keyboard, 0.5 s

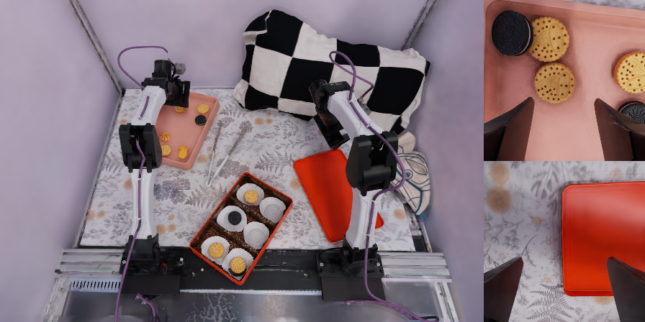R 295 848 589, 48 87 13, 29 -1 -96, 89. L -268 898 799, 13 79 60, 98 -2 -19, 61. Camera 971, -2 86 50, 100 2 0

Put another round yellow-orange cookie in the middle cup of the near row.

L> d1 f2 w2
